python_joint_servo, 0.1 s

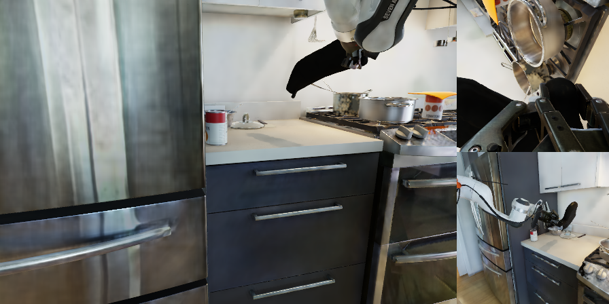R joints 56 28 -78 -112 -47 155 20, 688 -252 272, 41 -79 -46, 8 53 -84, 33. Camera 13 559 214, 87 -43 -24, -44 -90 0
arm.servo_j([0.982, 0.492, -1.359, -1.951, -0.829, 2.710, 0.351])
arm.gripper.move(0.033)

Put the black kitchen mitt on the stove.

arm.servo_j([0.860, 0.501, -1.324, -1.918, -0.820, 2.763, 0.311])
arm.gripper.move(0.000)
